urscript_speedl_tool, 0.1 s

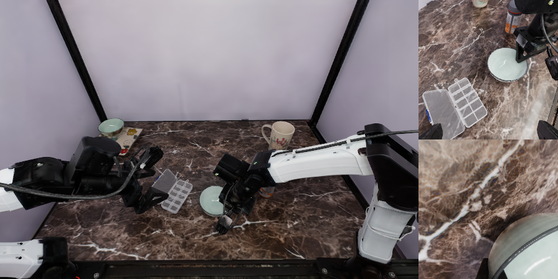R 60 608 358, -26 96 14, -84 -29 45, 6. L -148 450 339, 66 63 42, 54 0 -84, 92. Camera 655, -1 65 76, 100 1 0

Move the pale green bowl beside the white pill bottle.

speedl(in_tool([0.000, 0.000, 0.000, 0.00, 0.00, 0.00]), a=5) # right
rq_move(167) # right
speedl(in_tool([0.000, 0.000, 0.000, 0.00, 0.00, 0.00]), a=5) # left
rq_move(1) # left
